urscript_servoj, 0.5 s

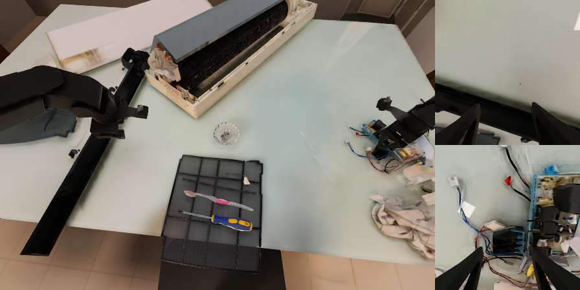R joints -59 58 92 -51 -71 33 49, 534 -512 60, 1 2 -100, 53 -85 -1, 56. L joints 53 -53 -73 87 34 -45 -55, 544 305 116, 22 1 -98, -97 -5 -22, 60. Torso joints 20. Base. Camera 216 27 582, 50 0 -87, 0 -100 0
servoj([-1.0217, 1.0057, 1.6033, -0.8822, -1.2464, 0.5815, 0.8597]) # right
rq_move(111) # right
servoj([0.9234, -0.9263, -1.2693, 1.5266, 0.5969, -0.7838, -0.9595]) # left
rq_move(103) # left
set_torso([0.020])
set_base([0.000, 0.000, 0.0000])

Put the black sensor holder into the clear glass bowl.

servoj([-1.0045, 0.9838, 1.6033, -0.8395, -1.2191, 0.6065, 0.8164]) # right
rq_move(107) # right
rq_move(102) # left
set_base([0.000, 0.000, -0.0007])
